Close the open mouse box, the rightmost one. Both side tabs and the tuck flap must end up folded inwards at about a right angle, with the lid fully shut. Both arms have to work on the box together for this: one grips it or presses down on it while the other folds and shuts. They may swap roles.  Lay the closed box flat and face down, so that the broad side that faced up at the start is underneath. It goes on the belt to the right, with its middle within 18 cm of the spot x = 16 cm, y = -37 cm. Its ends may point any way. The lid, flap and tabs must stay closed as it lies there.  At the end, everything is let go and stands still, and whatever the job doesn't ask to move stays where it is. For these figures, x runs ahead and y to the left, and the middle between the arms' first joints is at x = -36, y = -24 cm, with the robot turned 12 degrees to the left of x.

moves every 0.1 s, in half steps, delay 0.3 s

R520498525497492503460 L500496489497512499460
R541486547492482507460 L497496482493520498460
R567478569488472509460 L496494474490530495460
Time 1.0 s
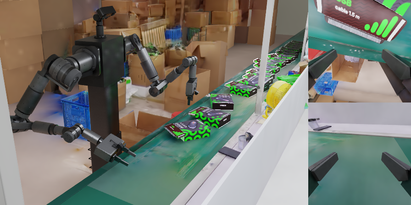C520 R470698596586540468465501406080e327670637 L562695789498600503466502406080e512671814

R580474583486468509460 L498492467487538494460
R585470585486468509470e599558473 L497492465487540494470e508496527
R586470587489466511491 L497490465487540494491e511492530
R589468590488466509500 L499490468490540495500
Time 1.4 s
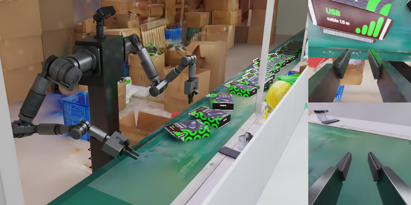C520 R483698612586548484486491401004e340678632 L562693782501600495442496419005e513670816

R588468587486466509500 L498492467488538496500
R589468588486466509500 L497494465487538494500
R591466590488466509500e655524504 L497496465487540494500e507492525
R587470589489468511500e655510510 L497498465487540494500e510490526
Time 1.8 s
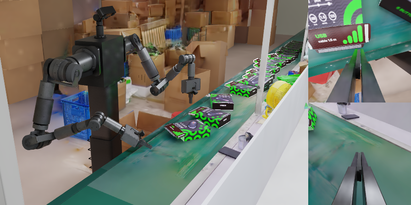C520 R498696630583556499510484402000e363686627 L561691775501599486421492439000e515669820

R590466592488468509500 L501500468487540494500
R588470593488466509500 L499504464488540496500
R588474593491466510500 L499506464488538496500
R588480593489466511500 L499506462487538494500
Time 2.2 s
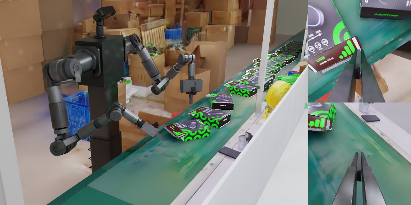C520 R517693651573566515539477411000e398688628 L561690765499597474404491472000e517667824

R588484593489466511500 L497508465487538494500
R586490594489466511500 L497510465488540496500
R586494594489466511500 L499512464488540496500
R576496583489470511500 L499510468490534495500
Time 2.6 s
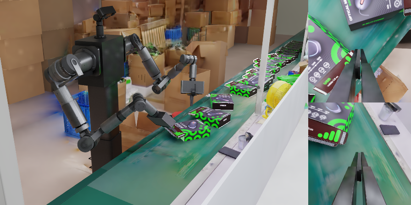C520 R534692670560576526563476426000e426681631 L560691757493594466400494504000e519665825

R567496575491474510500 L498508471490530495500
R553496555494480507500 L500506478492522496500
R541494542495484504500 L501506485496516500500
R522492524498492501500e529474498 L499504492497508499500
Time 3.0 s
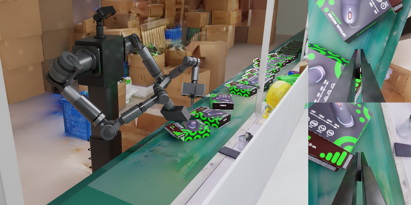C520 R548694687547583531579477443000e445670637 L560692750487591461405499530000e520664825

R509492507e511490489 L501502497
R503496497 L500504500
R501496497
R502496499
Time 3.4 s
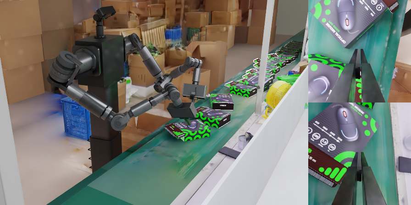C520 R551693692543584533583478448000e452664639 L560693749485591461406500535000e521663825

R502496499
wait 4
R507510489 L504512492
R511520479 L507524485
R513534472 L508538482
R514542469 L510546481
R507554480 L504554488
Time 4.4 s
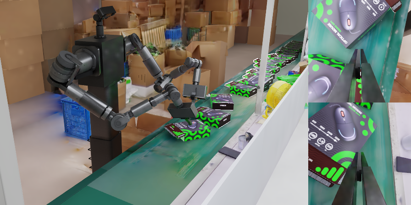C520 R553695690544584533582477449000e452664637 L562695747486591460406501535000e521664824

R500560494503502501500 L500556494
R496548500e487512488 L497544499
R496532500e495506487 L496528501499500503500
R496520506 L502516493
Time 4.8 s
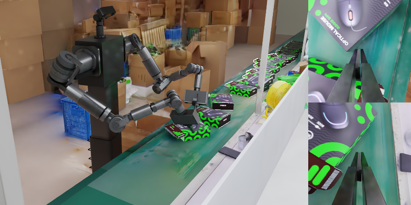C520 R556704686545583533582477448000e451666635 L563705744486591460406501535000e519665823

R491510516 L507510485
R485504516 L515504482
R479502512 L520500484
R474502510 L527498486
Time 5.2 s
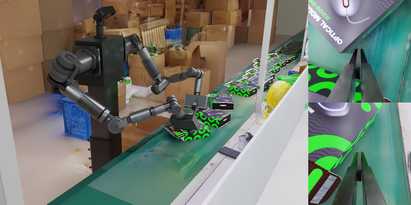C520 R554710686544583533582478447000e448668634 L563710743485590460406500535000e518666822

R469502509e484514487 L533498485
R466504513e484514485 L534496483
R469504509 L531496480
R469502514 L529496476
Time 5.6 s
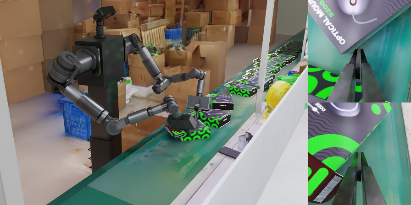C520 R550710689544583533582478447000e446670634 L569711740485590460406500535000e521664818

R470502518 L529496476
R472502521 L528496472
R474502522 L525498471
R479502519 L517496477
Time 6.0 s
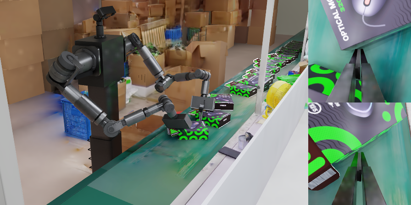C520 R543710692545583533582477447000e442673634 L576711736485590460406500535000e525659813

R486500514 L511496483
R492498501e503498486 L507496497
R495494493e505496479 L505492507
R499474485 L503474514
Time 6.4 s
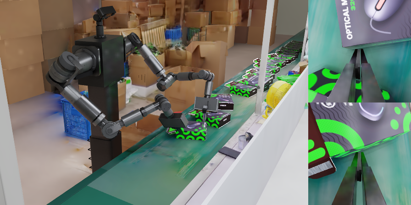C520 R539710695544583533582477447000e440674634 L579711732485590460406500534000e528656810

R498456484 L503456514
R501440491 L505442509
R501436497 L505436502
R503462501 L504460499
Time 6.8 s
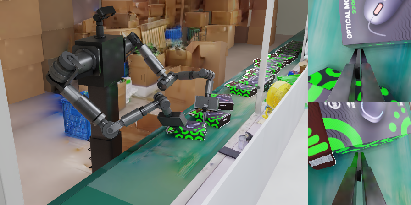C520 R537706694543584533582478448000e441673632 L579706733484590460406500535000e529654810

R504488500 L504488499
hold
hold
hold
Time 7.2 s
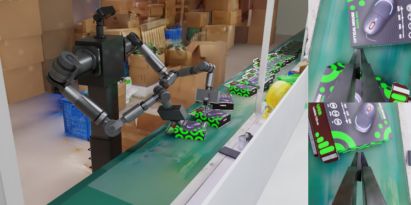C520 R538698693544584533582477447000e444671631 L580697733486590460407501536000e530652811

R505498509500494494500 L477494500496516495540
R511496517500488487500 L453490500492530490540
R514496525499482481500 L427488504486544486540
R516496530498478477500 L408484505483554483540
R516498530498478477500 L403492509485556482528
R516498532500478478500 L401498509484556480507
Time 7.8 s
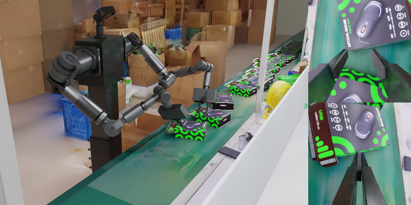C520 R541695698550578538584468456000e443672630 L568694733482588457419512558063e527656815

R515496529501480480500 L407500509485550482500
R514500525500484483500 L414506511486546486500
R509500518499488485500 L435506509490534491500
R505500513498490490500 L452504508493524494500
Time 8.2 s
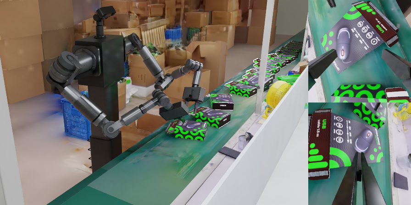C520 R544694704555570546584455469000e442673629 L550692734477586455448528580080e523662821

R503502507499494496500 L475502503496514495500
L494502502
hold
hold
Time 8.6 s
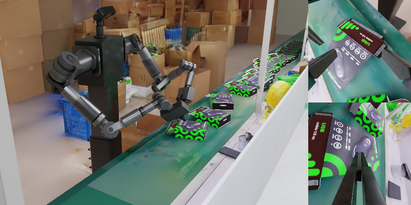C520 R546694707556566550582448475000e441674629 L540693735473585455466535587080e519665825

hold
R500524500 L494510502
R503548501502498499500 L491518504
R499544503 L485528506
R497532499 L482534504
R497520499 L489532504
